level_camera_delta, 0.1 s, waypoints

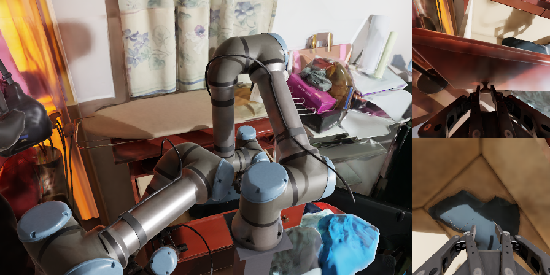R 153 1067 1031, 0 100 0, -34 0 -94, 53. L -134 1100 728, -3 76 64, 92 -23 31, 29. Camera 817, 0 61 80, 100 0 0

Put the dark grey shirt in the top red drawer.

R500450490500500500501 L496498500501500501471
